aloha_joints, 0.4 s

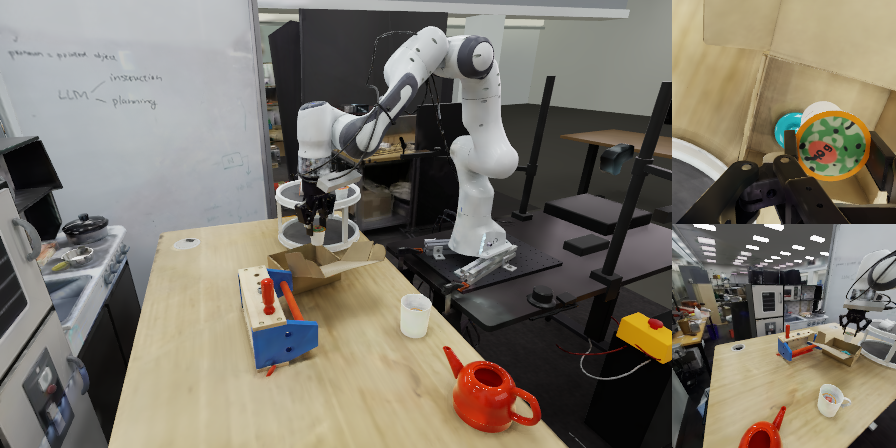R joints -2 11 4 -118 -1 130 65, 579 10 171, 0 0 -100, 90 43 0, 49. Camera 904 944 610, -35 -85 -39, -92 38 0
[-0.041, 0.191, 0.062, -2.062, -0.024, 2.265, 1.143, 0.55]

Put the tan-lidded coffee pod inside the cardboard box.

[-0.039, 0.346, 0.055, -2.099, -0.039, 2.458, 1.150, 0.10]
